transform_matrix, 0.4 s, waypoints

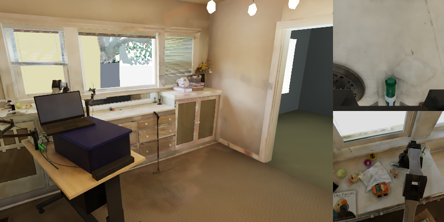R 435 -259 19, 10 14 -98, -71 70 2, 36. Camera -2247 705 617, 64 -72 -27, -75 -67 0
matrix: -0.692 -0.714 0.104 0.435 -0.701 0.699 0.138 -0.259 -0.172 0.023 -0.985 0.019; gripper: 0.036

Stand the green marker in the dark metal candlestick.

matrix: -0.691 -0.715 0.104 0.432 -0.702 0.698 0.140 -0.259 -0.173 0.023 -0.985 0.011; gripper: 0.037
